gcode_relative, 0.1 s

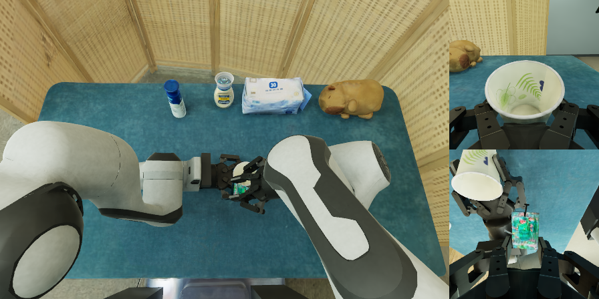R 355 -100 219, 4 65 -76, -99 13 5, 34. L 420 -148 91, 3 -98 -17, -100 -3 0, 60. Camera 217 -56 846, 36 -2 -93, -2 -100 2

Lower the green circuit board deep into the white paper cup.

T1 G91 G1 X-0.8 Y0.9 Z-0.8 A1.3 B-0.8 C1.4 S0.8
T2 G91 G1 X-3.3 Y-1.2 Z1.1 A-0.8 B0.1 C-0.1 S59.8
